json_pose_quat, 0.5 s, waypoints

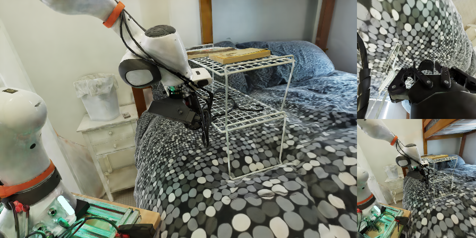R 344 -357 148, 34 -6 -94, 26 96 4, 66. Camera -215 -561 475, 82 39 -43, 37 -92 -13
{"arm": {"position": [0.344, -0.357, 0.148], "rotation": [0.177, 0.133, 0.975, -0.005], "gripper": 0.066}}

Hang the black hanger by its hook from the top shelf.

{"arm": {"position": [0.345, -0.357, 0.149], "rotation": [0.178, 0.133, 0.975, -0.005], "gripper": 0.010}}
